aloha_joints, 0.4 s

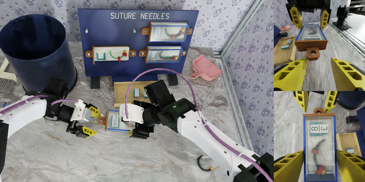R joints 29 91 66 -39 -22 -55, 298 -71 125, 18 52 -83, 98 -7 17, 70. L joints -18 109 65 -35 67 81, 297 59 100, -18 -90 -39, -97 22 -5, 54. Camera -1 2 841, 51 -11 -85, -4 -99 11
[-0.308, 1.907, 1.141, -0.607, 1.170, 1.413, 0.59, 0.501, 1.588, 1.157, -0.681, -0.387, -0.967, 0.76]

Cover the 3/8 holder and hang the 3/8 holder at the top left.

[-0.033, 1.502, 0.793, -0.983, 0.857, 1.372, 0.71, 0.490, 1.752, 1.402, -0.148, -0.038, -1.174, 0.62]
